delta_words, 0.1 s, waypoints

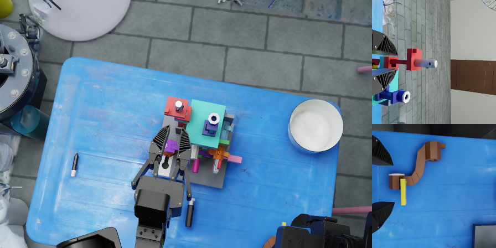R 224 1048 -22, -28 96 5, 15 -1 99, 55. L -21 890 166, 19 27 94, 98 0 -20, 21. Camera 1089, 0 98 21, 100 0 0

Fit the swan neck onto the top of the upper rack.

R left 3 down 11 near 3 tipaway 0 open 1 L down 1 near 1 tipaway 0 open 1
